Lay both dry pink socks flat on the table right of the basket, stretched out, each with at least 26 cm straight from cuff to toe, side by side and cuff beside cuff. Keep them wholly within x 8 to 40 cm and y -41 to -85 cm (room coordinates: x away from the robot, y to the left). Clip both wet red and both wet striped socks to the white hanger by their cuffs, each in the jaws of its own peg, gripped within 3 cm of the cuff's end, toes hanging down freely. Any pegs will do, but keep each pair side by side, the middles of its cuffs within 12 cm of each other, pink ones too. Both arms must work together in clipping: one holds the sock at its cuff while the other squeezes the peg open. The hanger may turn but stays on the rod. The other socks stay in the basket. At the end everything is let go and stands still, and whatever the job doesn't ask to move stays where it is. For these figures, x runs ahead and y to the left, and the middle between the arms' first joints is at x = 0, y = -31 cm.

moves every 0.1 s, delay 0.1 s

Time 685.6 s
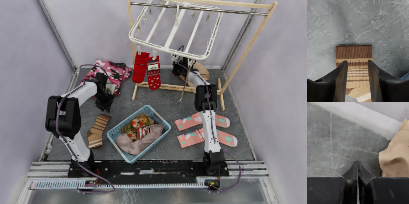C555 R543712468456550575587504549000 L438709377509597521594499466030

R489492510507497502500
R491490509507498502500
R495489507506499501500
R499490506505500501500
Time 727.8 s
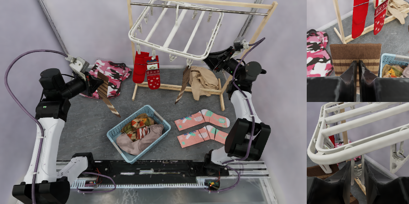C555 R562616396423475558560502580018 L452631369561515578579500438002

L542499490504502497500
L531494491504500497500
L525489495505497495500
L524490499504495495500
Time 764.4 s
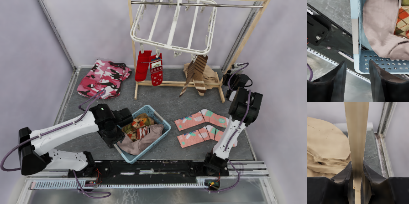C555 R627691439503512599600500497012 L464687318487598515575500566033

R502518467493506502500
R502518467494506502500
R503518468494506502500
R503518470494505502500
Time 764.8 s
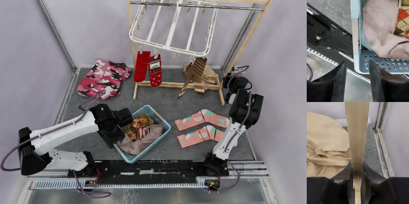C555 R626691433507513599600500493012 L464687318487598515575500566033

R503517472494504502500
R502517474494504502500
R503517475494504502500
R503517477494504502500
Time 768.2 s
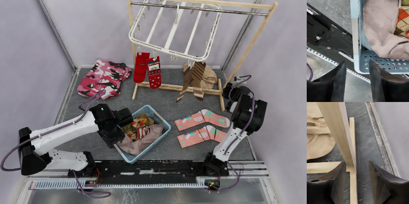C555 R628699418513524596599503485035 L464687318487598515575500566033

R497482488506499497500
R496486475504499498500
R495490464
R492485457501498499500
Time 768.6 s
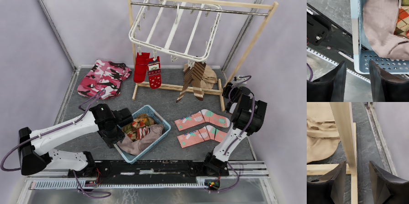C555 R627697416512521597599502487035 L464687318487598515575500566033

R491480455501498499500
R482472451497494500500
R473469449493490501500
R467470445490487502500
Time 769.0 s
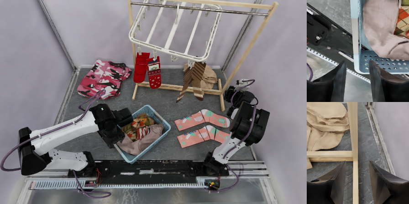C555 R624686404510517598599499490035 L464687318487598515575500566033

R463478442487485503500
R464490439486483505500
R466498438485480507500
R469496438488477508500
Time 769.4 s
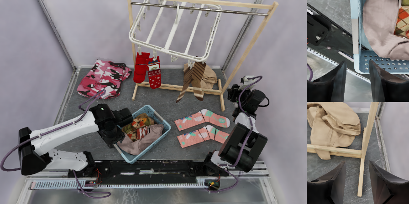C555 R616670390498518598600494503035 L464687318487598515575500566033

R470488439491475508500
R467476441496472508500
R464469441498470507500
R466482456498476508500
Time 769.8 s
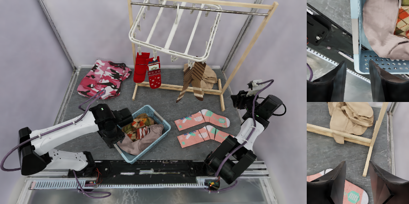C555 R614662376483520596598494518035 L464687318487598515575500566033

R469497471497482510500
R472511483495488511500
R478512489495492510500
R484510491496495509500
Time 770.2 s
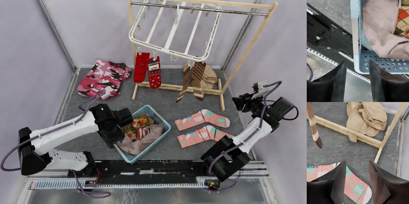C555 R609657368469520593594495533035 L464687318487598515575500566033

R488507493497497508500
R490506494497498507500
R493506495497499505500
R495505496498500504500
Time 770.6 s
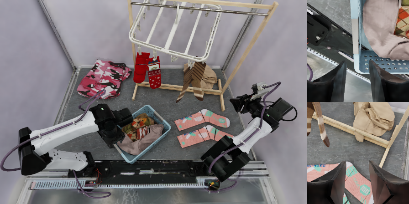C555 R606658367465519592593500536035 L464687318487598515575500566033

R498504498
R499503499
R500503500
R501502501
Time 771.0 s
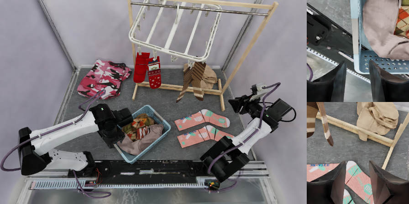C555 R605659367464519591593502536035 L464687318487598515575500566033

R502500501
R502499501
R502499501
R502499501
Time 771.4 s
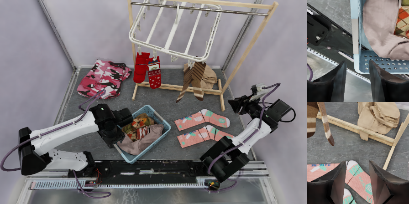C555 R605659367464519591593503536035 L464687318487598515575500566033

hold
hold
hold
hold
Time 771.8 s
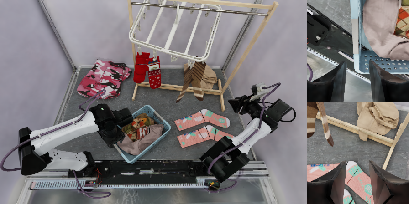C555 R605659367464519591593502536035 L464687318487598515575500566033

L500512499
L500523499
L499532499
L502533501
L506528503502500498500
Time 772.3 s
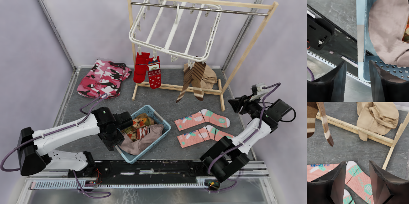C555 R605659367464519591593502536035 L462695317484598513575504566033

L507525505502500497500
L508522505503500497500
L507522504502500497500
L506516504502500498495
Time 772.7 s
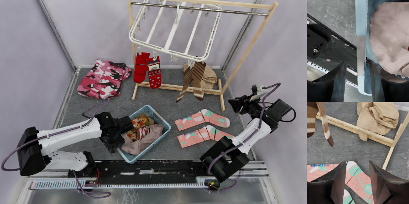C555 R605659367464519591593502536035 L462702317485598514575503566033

L506509504502500498495
L505504504501500499490
L504503502501500499490
L502503501500500500490
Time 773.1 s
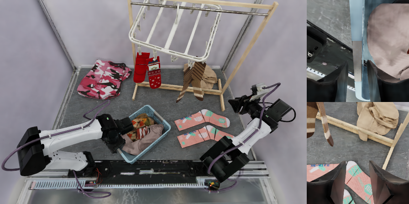C555 R605659367464519591593502536035 L463704317486598515575501566022

L501502501500500500490
L501502500500500500491
L500502500500500500492
L501501500500500500494
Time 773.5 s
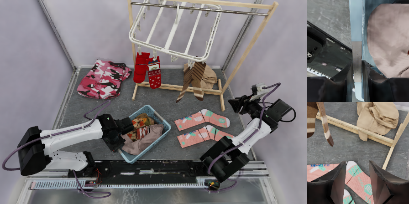C555 R605659367464519591593502536035 L463704317486598514575501566012

L501501500500500500495
L500501500500500500495
L500501500500500500495
L504501501500499500505
L508501501500497500500
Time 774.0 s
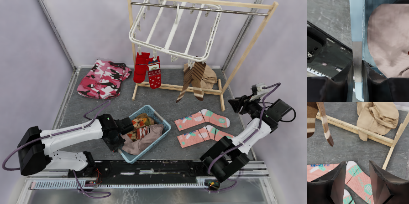C555 R605659367464519591593502536035 L463704317486598514575501566012

L512501502500496500500
L515499503501495499500
L519499504501494498500
L522499505501493497500
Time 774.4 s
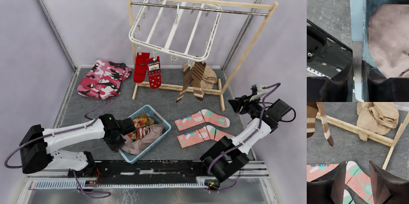C555 R605659367464519591593502536035 L464705317483598514574503567012

L521499505501494496519
L519499505501495495519
L516497504502496494516
L511493502501497494500
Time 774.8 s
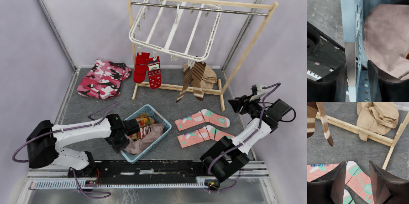C555 R606659367465519592593502536035 L467707318481597514572505569030

L510492501501498495500
L510492501501498495500
L509493501501498495500
L509480501501499494500
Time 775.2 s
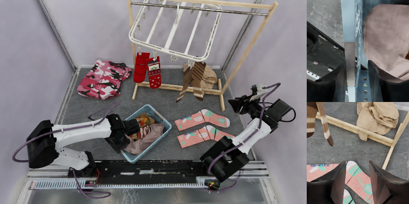C555 R606659367465519592593502536035 L468706318482597514571503571030

L507467501501499495500
L504457501502500496500
L498455499501500498500
L490457498500502501500
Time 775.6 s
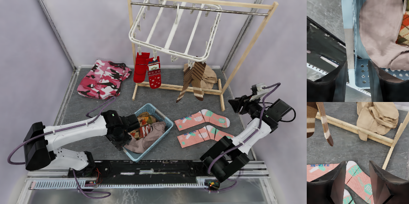C555 R606659367465519592593502536035 L473694320493598518569492571030

L482459496499504505500
L472465503502510508500
L463470511505516511500
L455479519508521515500
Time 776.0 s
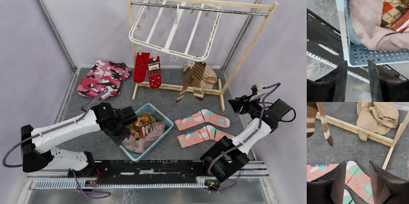C555 R606659367465519592593502536035 L472681322497598521572487569030

L453483524509524517500
L454487526510527518500
L456488528511528518500
L457487528511529518500
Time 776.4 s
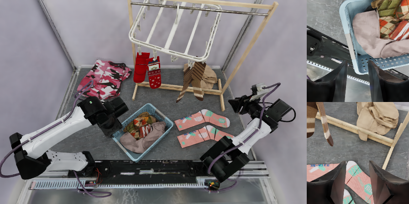C555 R606659367465519592593502536035 L461676329493595532583488554030

L459485530512529517500
L464486531512528516500
L469487530511526515500
L474489526510523513500
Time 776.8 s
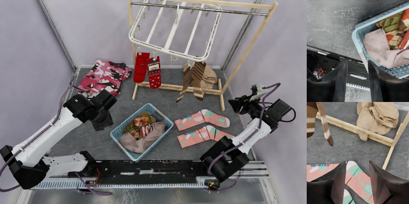C555 R606659367465519591593502536035 L451672336493590543593491535030

L482493520507518511500
L485494518506515510500
L488496515505513509500
L488497515504511508500
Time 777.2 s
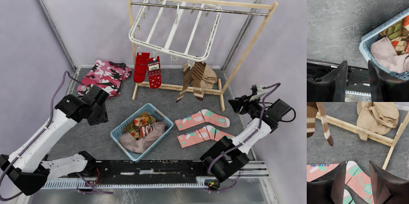C555 R606659367465519591593502536035 L447670341494586550597495522030

L488497514504510507500
L490497513504509506500
L491498512503509505500
L492499512503509505500
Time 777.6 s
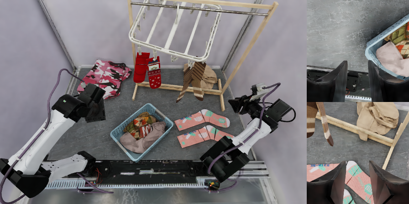C555 R606659367465519591593502536035 L444668343493584553599497517030

L493500511502508504500
L496501509502507504500
L498502507501506503500
L499503505500505503500
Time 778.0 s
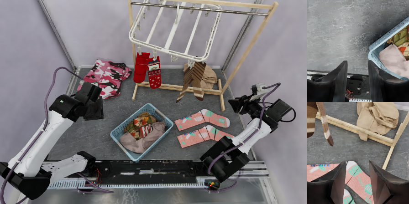C555 R606659367465519591593502536035 L442667345495583556599498512030

L499504504500504502500
L498504504500503502500
L498504505500502502500
L498504504
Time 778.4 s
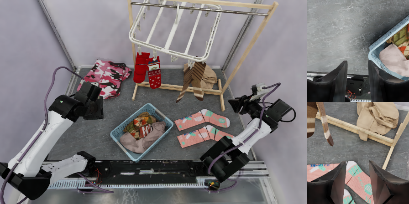C555 R606659367465519591593502536035 L442667345496582557600499510030

L499505502
L500504501
L500503500
hold
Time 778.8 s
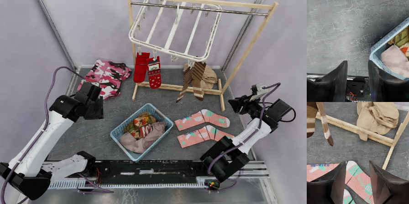C555 R606659367465519591593502536035 L442668346495582557600500508030

hold
hold
hold
hold
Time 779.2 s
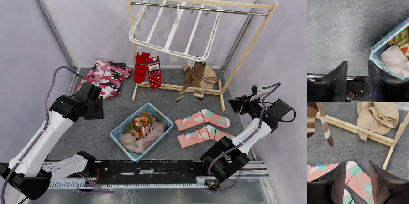C555 R606659367465519591593502536035 L442668346495582557600500508030

hold
hold
hold
hold
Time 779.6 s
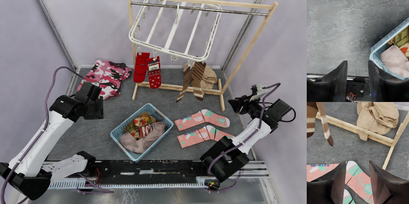C555 R606659367465519591593502536035 L442668346495582557600500508030

hold
hold
hold
hold
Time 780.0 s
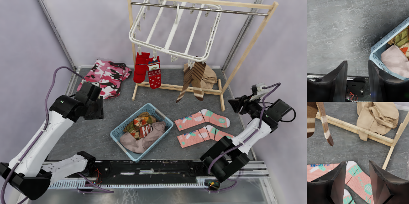C555 R606659367465519591593502536035 L442668346495582557600500508030

done
